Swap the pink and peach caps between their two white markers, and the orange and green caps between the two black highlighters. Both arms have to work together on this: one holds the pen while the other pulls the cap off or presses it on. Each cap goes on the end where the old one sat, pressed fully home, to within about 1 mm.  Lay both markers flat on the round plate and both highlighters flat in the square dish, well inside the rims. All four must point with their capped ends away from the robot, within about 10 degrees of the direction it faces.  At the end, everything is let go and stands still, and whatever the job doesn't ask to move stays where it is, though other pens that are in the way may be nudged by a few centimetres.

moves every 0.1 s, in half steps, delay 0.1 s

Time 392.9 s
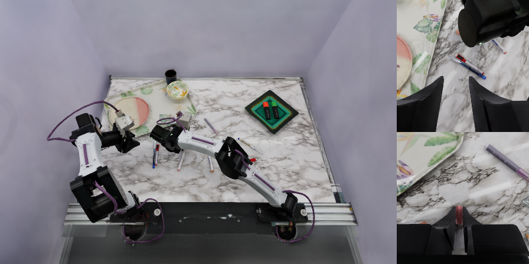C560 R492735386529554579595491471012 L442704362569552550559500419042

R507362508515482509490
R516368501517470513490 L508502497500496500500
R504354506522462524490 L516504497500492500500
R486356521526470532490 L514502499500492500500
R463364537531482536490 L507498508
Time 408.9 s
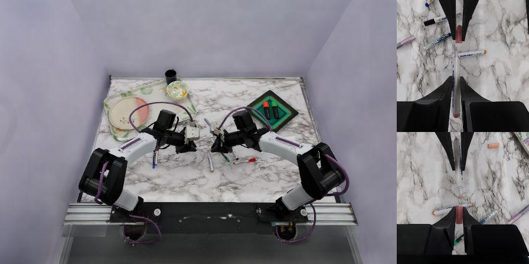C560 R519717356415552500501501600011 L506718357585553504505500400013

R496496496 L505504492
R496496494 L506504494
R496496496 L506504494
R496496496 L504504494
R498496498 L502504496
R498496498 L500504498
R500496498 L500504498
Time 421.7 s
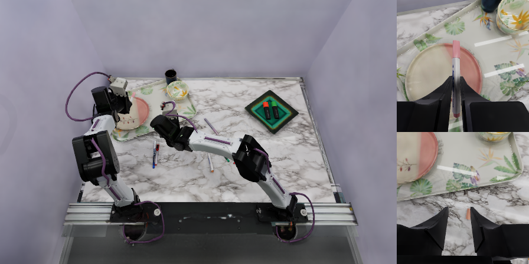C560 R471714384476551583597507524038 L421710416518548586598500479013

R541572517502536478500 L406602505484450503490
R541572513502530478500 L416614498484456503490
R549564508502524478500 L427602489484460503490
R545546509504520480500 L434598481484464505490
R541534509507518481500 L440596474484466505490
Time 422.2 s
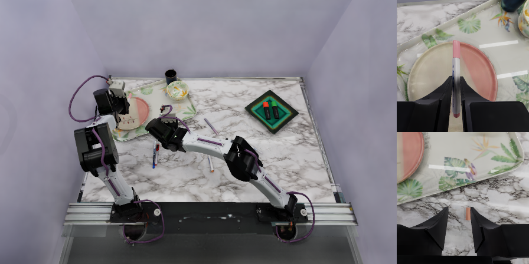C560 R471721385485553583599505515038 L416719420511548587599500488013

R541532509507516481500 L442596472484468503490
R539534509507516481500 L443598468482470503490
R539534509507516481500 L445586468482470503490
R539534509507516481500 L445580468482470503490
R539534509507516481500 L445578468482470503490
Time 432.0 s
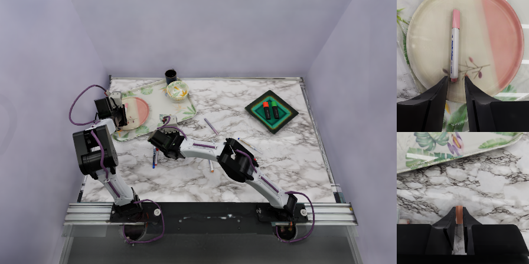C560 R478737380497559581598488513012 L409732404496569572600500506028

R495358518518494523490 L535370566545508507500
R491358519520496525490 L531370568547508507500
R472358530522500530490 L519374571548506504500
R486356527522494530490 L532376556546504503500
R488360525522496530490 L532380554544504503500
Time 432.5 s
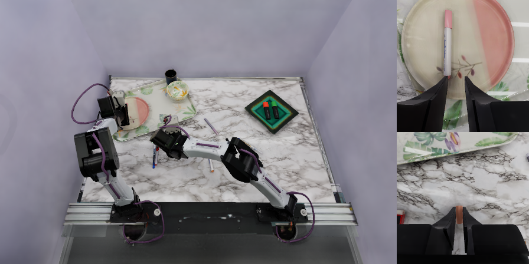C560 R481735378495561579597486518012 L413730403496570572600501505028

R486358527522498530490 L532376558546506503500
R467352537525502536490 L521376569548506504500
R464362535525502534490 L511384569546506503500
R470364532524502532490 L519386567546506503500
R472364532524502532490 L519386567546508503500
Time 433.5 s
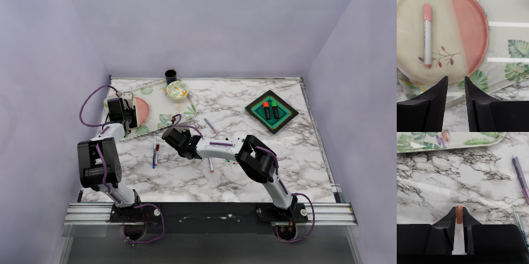C560 R491729376486562577595487528012 L425725398497568573600502503028

R503392512520472533490 L560412528540496501505
R524404500518468527490 L575418516538496499500
R511400507518474527490 L566414527540498499500
R507394514520472531490 L564414525540496497500
R509396509520470531490 L564420519538494495500
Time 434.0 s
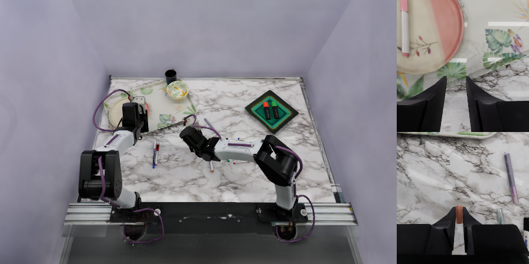C560 R500727373472563573590491543012 L437723392495567574600505503032

R524406500518464529490 L581424512536494495500
R513406507518472527490 L570424519536496493500
R507402510520470529490 L569426517535492491500
R508404505520468529490 L567430513533490489500
R526414498520464525490 L585432504533492489500
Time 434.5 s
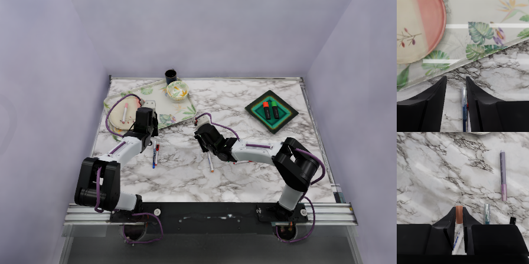C560 R510725370458563565582495557012 L449722386492565576600508504032

R516412503520470525490 L575432512533494489500
R513408507522468524490 L571432513533490488500
R512412503522466524490 L573436509531488486500
R528418496520462523490 L588438501529490486500
R518420501522468522490 L577436508529492484500
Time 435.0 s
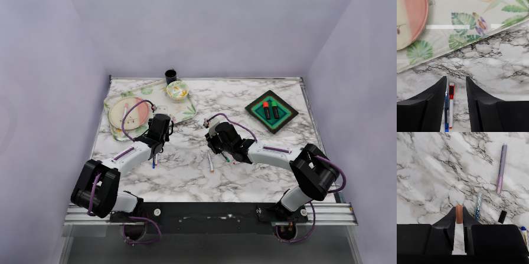C560 R520723367446563555571500570012 L461721380489563577599511504032

R518420501522466522490 L577434508531490482505
R521430492519462519490 L581432510531488480505
R535436487517460517490 L600430503531488480500
R527438492519466515490 L591430513530490478500
R527440488519464515490 L589436513528488478500
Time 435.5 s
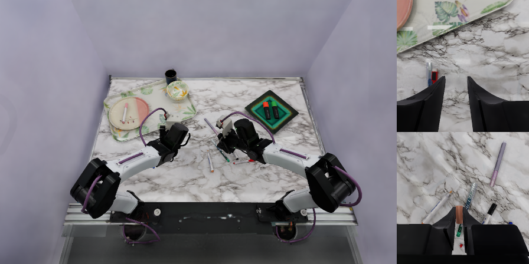C560 R531719365433559545558504581012 L475720371488561578599514504036

R529444482517460513490 L589444509526486478500
R540448477515458511490 L606446498524488478500
R533450484517466511490 L597448505524490476500
R530452478517462511490 L594448503522488474500
R532456476517458511490 L594452499520486474500
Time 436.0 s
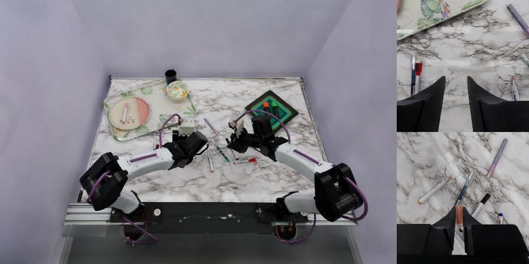C560 R540717362425557533544505590012 L485719366485559579599515507036

R542456473515456511490 L612452492520488474500
R533452484517464511490 L598456497520490474500
R521446486519464511490 L594462493518488477500
R514438493523464512490 L593464489518488477500
R520438497523466512490 L613464484518488477500
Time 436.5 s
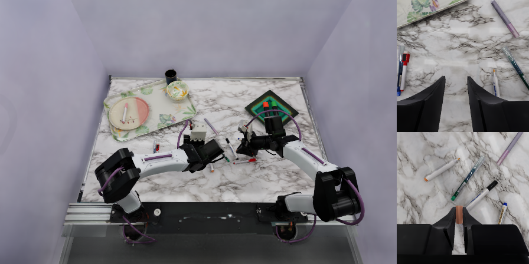C560 R548718356420557519530509595012 L497718361483558580598515510036

R514446503521474510490 L593466489516492475500
R508454499519476509490 L587478489516490475505
R502456500517478509490 L580484492516490475505
R500454506517482511490 L584484494516492477500
R497454512519488511490 L580498496514494475500
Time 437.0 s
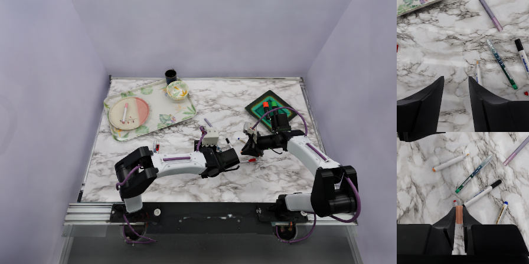C560 R553716354417556509517509598012 L509719355481556581598515513041

R493454515519492511490 L564502501514494475500
R489454517519494509490 L559502508514494475500
R489454519519494509490 L559494510514496475500
R490454521519496509490 L559492512514498475500
R491458519517496509490 L557490516514498473500
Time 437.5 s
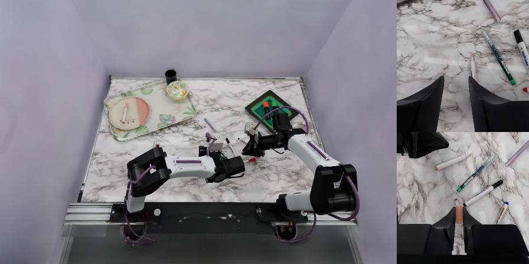C560 R553715354417555508515507599012 L511724353479556580598516515041

R493468515513498507490 L555490516514498473500
R497482508508498503490 L555494516514498473500
R498494506 L553496516514500473500
R500500504 L553498516514500475500
L551500514514500475500
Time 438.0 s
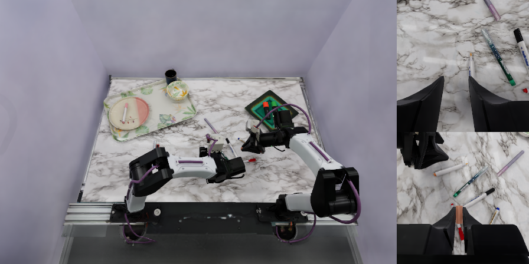C560 R552710355415551510513502599012 L512725353479556580598515515041

L551496514514500477500
L549494514514500477500
L549490514514500477500
L549488514514500477500
L547486513512500477500
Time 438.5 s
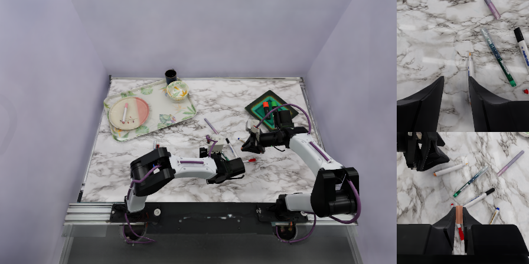C560 R552710355415551510513502599012 L512727353479556580598515515041

L547488513512500477500
L545488513512500477500
L539488511510500479500
L531488510507500483500
L523490508505500488500
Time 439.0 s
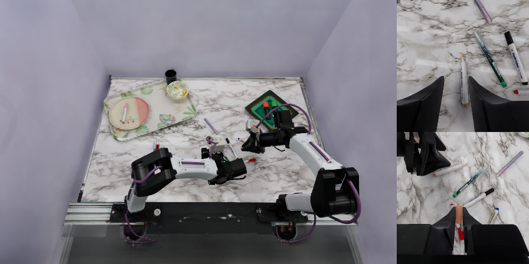C560 R552710356414551510513501599012 L516727354482553583598508516041

L514492505501500492500
L508492503
L504494502
hold
hold
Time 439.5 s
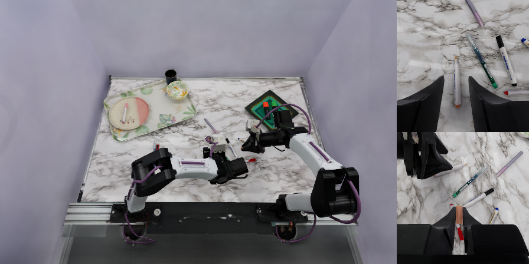C560 R552710356414551510513501599011 L518726355485552584599503516041

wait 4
L498508498498498502500
L496518496
L496538494498494502491
L493554492498494502491
L493560492498494504493
L495554492
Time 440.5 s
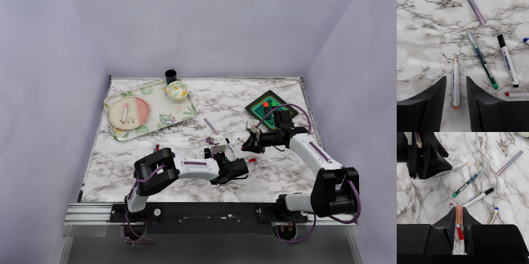C560 R552710356415551510513501599011 L518729355483553583598504518033

L495546492
L495542492
L493540492
L493540492
L493538492
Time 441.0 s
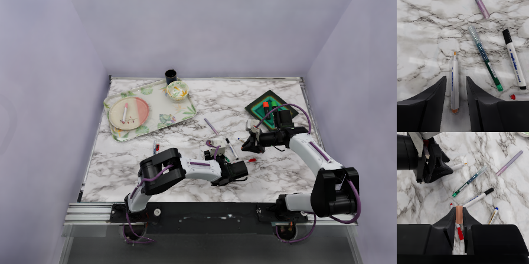C560 R552710356415551510513501599011 L519734355482553583598503519033

L491538493
L489538491
L489534491
L489528491
L491522493
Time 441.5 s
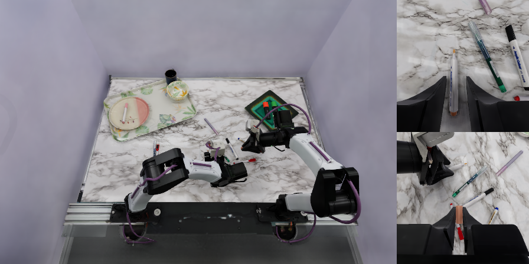C560 R552710356415551510513501599011 L519737355482553583598503519033

L489520493
L489520491
L489520491
L489518493
L494512496
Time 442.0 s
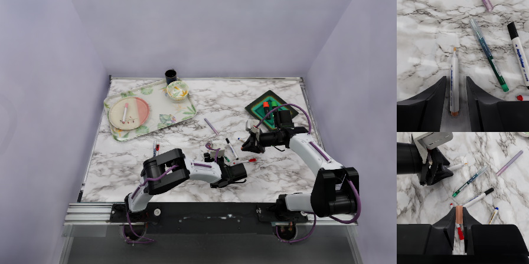C560 R552710356415551510513501599011 L518739354482553583598503519033

L496506500
L496506500
L496504498
L496504498
L496504498
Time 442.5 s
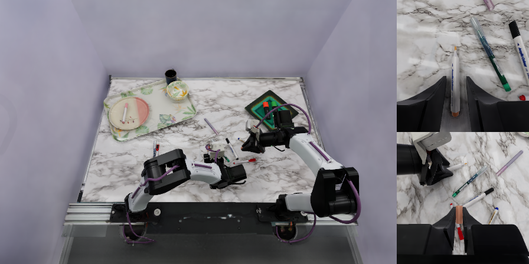C560 R552710356415551510513501599011 L518739354482552583598503519033

L496504498
L496504498
L496504498
L496504498
L496504498
L496504498
L496502498
L496502498
hold
L498502498498498500467
L500502500500498500467
L500502498498500500480
L500502498498500500488
L500502498498500500488
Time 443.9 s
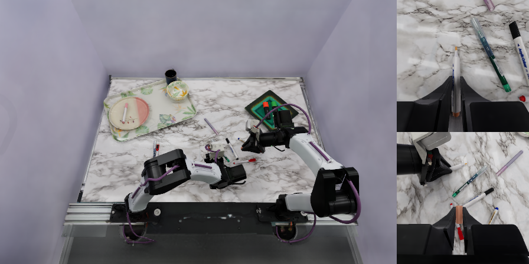C560 R552710356415551510513501599011 L518739354482552584598503520013

L500502498498500500488
L500498498
L500494498
L500480498
L500468498
L500444500
L504420500
L510394503502502494490
L519370509505502488490
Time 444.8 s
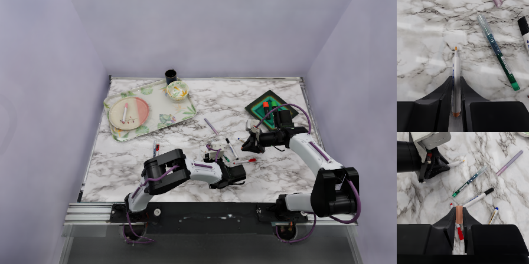C560 R552710356415551510513501599011 L515738352478554581598510520013

L521364512509510483490
L515374513509516485490
L505400514507528487490
L499424514505538490490
L501444518505548490490
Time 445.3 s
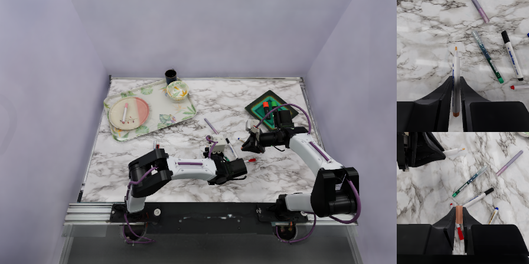C560 R552710356415551510513501599011 L514724352485555582599510511013

L514448525507554483490
L526446528508558479490
L534442528510560477490
L538438527512562475490
L538438527514564473490
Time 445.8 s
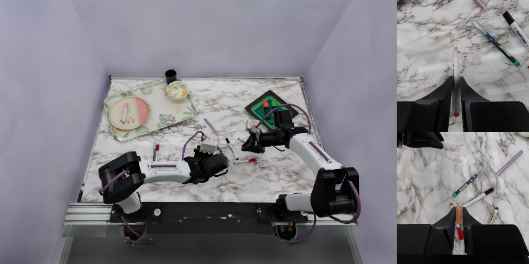C560 R552710356415551510513501599011 L508725353508560579597513481013

L536436527514564473490
L536434525514564473490
L540430523516566473490
L538430521516568473490
L536430519516568475490
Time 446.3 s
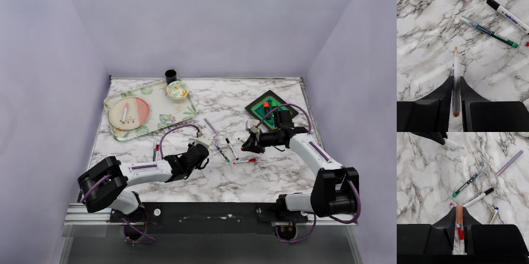C560 R552710356415551510513501599011 L506727355534564569587507450013

L533428518518568475490
R492502501 L531428516518570475490
R482504501 L529430514520572474490
R458510505500496500490 L527430514520572474490
R436516507500494500490 L525432510522572474490
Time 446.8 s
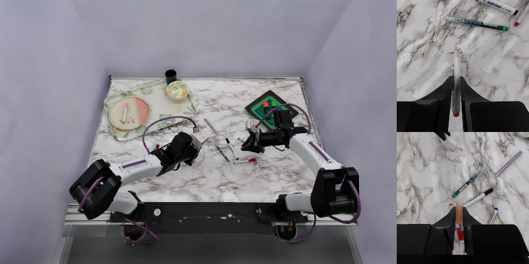C560 R551710356415551511513501599011 L504727356557565550566500425013

R418524506498492500490 L525434508522570476490
R413528511498494500490 L525436508520566478490
R423526514 L527438510521558480490
R429524515500500498490 L527436514521554480490
R441516516 L523438512523548480490
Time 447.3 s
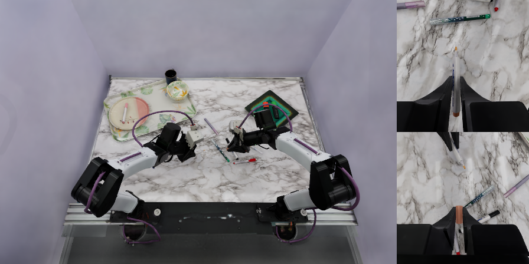C560 R535714356414551502504502600011 L503726356573562528540494409013

R447512516502502500490 L521440514521544480490
R453504518 L519444515521538482490
R465496519506504502490 L521446516521530482490
R469492518508504501490 L519446517521526484490
R473492516506502504490 L519446519521524484490
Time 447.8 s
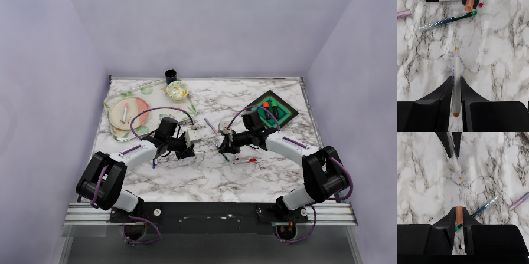C560 R527717356415552501503504600011 L503725355579560513522493403013

R473494516506502502490 L518446523521524484490
R473496514 L516448523521522482490
R473494512 L516450521519522483490
R475492512506502502490 L515450519519520483490
R477492512506502504490 L518448521519522485490
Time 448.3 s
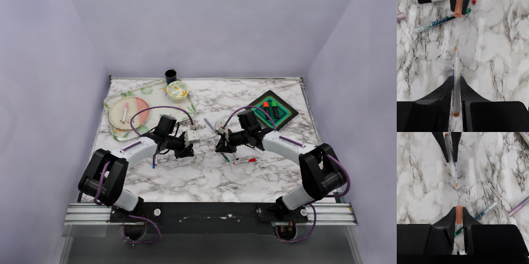C560 R523718357415553500503503600011 L503725355580559506513492401013

R483492511504502502490 L518448521519518485490
R487492511 L518448523519514485490
R489492509 L518452521519510485490
R490494507 L518452523519508485490
R492496505 L520450523519508485490
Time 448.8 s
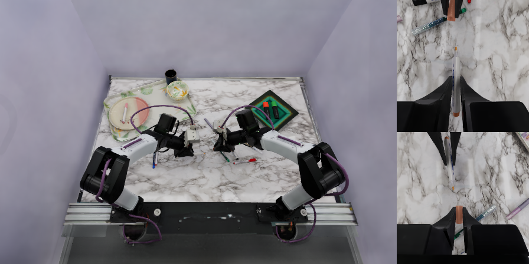C560 R522717358415552501503503600011 L503724355581559503509493401013

R492496505 L518454523517506485490
R492496507 L513462519515504489490
R494496506 L509474511511502491490
R498496504 L505482508508500495490
R498498502 L502488506506500498490
